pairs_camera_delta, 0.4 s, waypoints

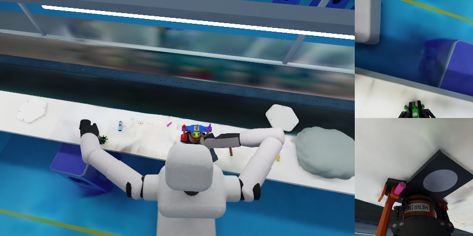R 147 165 1323, -18 12 98, -87 44 -21, 61. L -546 181 1370, 3 48 88, -99 11 -3, 12. Camera 1297, -2 -47 -88

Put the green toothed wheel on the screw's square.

R: rotation rx=-0.1 ry=+0.0 rz=-0.1 grip=-1 | L: position x=+0 y=+4 z=+5 rotation rx=+0.0 ry=-0.2 rz=+0.1 grip=-12
